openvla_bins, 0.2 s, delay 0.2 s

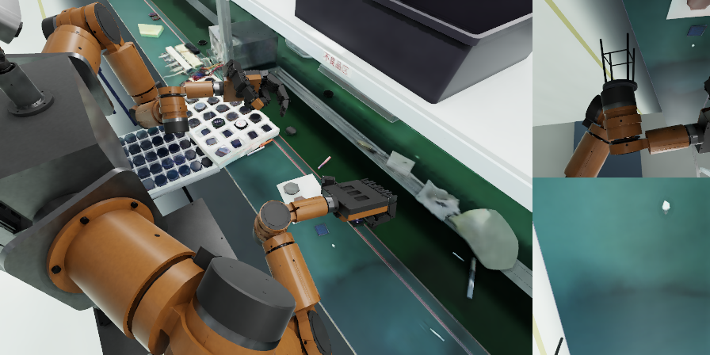R 275 125 799, 8 75 66, -96 -12 25, 50, tips -93 -73 150, -111 -134 151, -78 -140 150, -38 -91 42, -19 -109 34. L 4 -216 814, 36 84 -40, 68 5 73, 76, tips -95 68 154, -122 148 154, -97 167 151, -37 90 42, -18 109 35. Camera 823, 0 -60 -80

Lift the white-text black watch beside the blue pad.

128 122 120 128 128 128 82 128 128 128 128 128 128 128 128 128 128 128 128 128 128 128 128 128 128 128 128 128 127 128 128 128 128 128 128 128 128 128 128 128 128 128 128 128
